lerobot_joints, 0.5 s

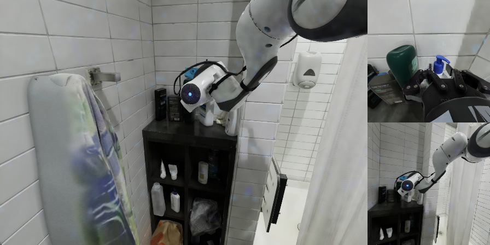R joints 42 31 -13 -96 -106 137 -47, 766 300 450, 95 -26 -20, -26 -96 -1, 52. Camera -140 386 663, 92 3 -38, 4 -100 0
{"j1.pos": 41.5, "j2.pos": 31.3, "j3.pos": -13.5, "j4.pos": -95.9, "j5.pos": -105.7, "j6.pos": 136.6, "j7.pos": -47.4, "grip.pos": 58}

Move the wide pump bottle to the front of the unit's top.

{"j1.pos": 41.4, "j2.pos": 32.1, "j3.pos": -13.6, "j4.pos": -94.6, "j5.pos": -106.0, "j6.pos": 136.9, "j7.pos": -48.1, "grip.pos": 0}
